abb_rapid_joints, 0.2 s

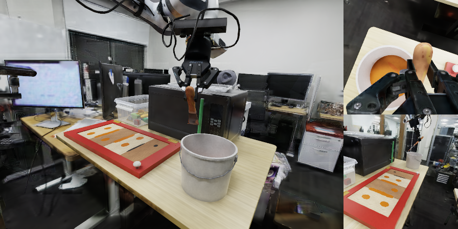R joints -22 26 -6 -78 -17 83 -41, 486 -349 278, -48 -16 -86, -27 96 -3, 23. Camera 74 -554 354, 81 52 -27, 55 -83 5
MoveAbsJ [-22.1,25.6,-6.1,-77.6,-17.4,82.5,-41.3], vmax, fine, tool0;
g_MoveTo 23.1;

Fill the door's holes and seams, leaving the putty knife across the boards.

MoveAbsJ [-18.4,17.9,-3.6,-92.1,-12.0,87.6,-29.0], vmax, fine, tool0;
g_MoveTo 0.3;
